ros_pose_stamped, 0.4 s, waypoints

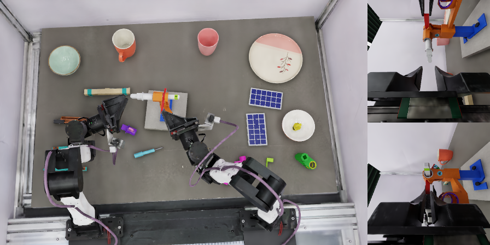R 357 32 176, 94 35 0, 1 0 -100, 13. L 414 175 168, 37 -93 5, 2 -5 -100, 35. Camera -14 -11 1441, 26 -1 -97, -5 -100 0
right_pose: {position: {x: 0.3567, y: 0.0317, z: 0.1762}, orientation: {x: -0.581, y: 0.401, z: -0.405, w: 0.581}}
right_gripper: {position: 0.0127}
left_pose: {position: {x: 0.4140, y: 0.1750, z: 0.1683}, orientation: {x: -0.131, y: 0.677, z: -0.712, w: 0.135}}
left_gripper: {position: 0.0355}

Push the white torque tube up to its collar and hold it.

right_pose: {position: {x: 0.3573, y: 0.0310, z: 0.1766}, orientation: {x: -0.581, y: 0.401, z: -0.405, w: 0.582}}
right_gripper: {position: 0.0000}
left_pose: {position: {x: 0.4213, y: 0.1634, z: 0.1673}, orientation: {x: -0.129, y: 0.670, z: -0.717, w: 0.141}}
left_gripper: {position: 0.0364}
